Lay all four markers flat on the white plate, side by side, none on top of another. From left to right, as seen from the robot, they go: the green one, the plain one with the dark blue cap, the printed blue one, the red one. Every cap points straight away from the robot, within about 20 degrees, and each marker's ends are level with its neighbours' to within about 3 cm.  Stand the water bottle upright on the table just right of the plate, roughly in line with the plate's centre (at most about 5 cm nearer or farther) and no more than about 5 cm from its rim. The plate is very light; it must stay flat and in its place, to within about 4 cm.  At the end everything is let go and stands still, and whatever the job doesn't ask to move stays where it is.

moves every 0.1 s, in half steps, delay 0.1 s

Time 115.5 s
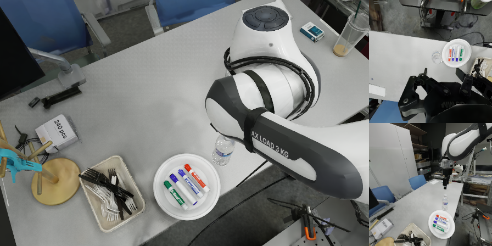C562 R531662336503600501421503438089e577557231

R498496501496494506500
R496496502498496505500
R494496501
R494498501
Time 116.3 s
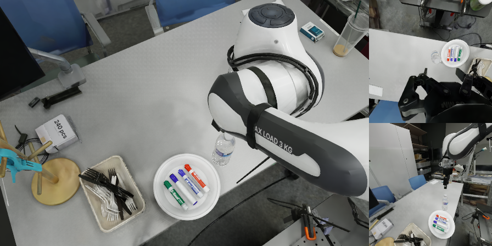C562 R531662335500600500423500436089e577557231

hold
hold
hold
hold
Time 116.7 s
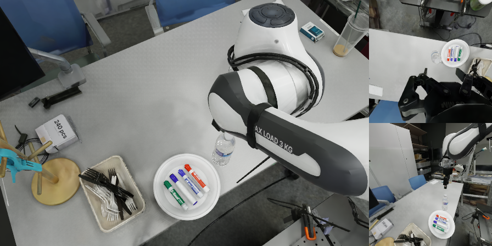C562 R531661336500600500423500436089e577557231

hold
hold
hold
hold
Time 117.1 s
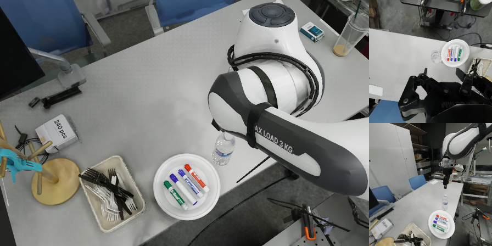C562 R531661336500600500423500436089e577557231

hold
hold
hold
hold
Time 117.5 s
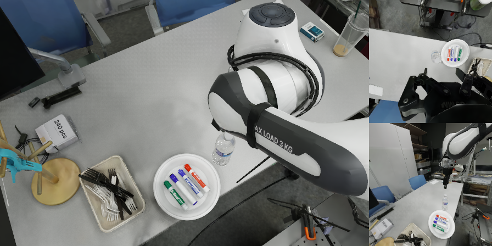C562 R531661336500600500423500436089e577557231

done
